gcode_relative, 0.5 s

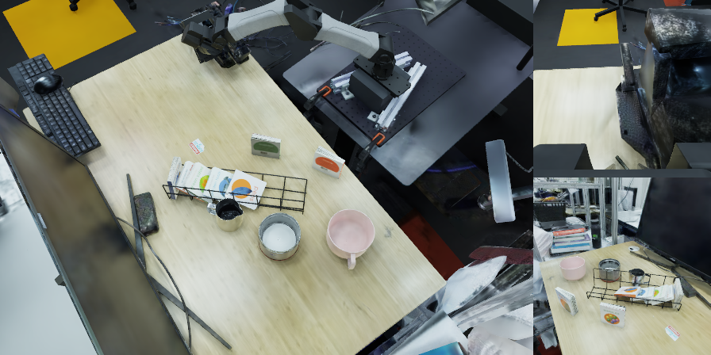R 362 -485 13, -17 -73 -67, -98 20 2, 24. Camera 942 470 1245, -30 -33 -89, -74 67 0

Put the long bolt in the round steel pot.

G91 G1 X-0.1 Y0.1 Z-0.2 A0.1 B0.0 C-0.2 S23.6
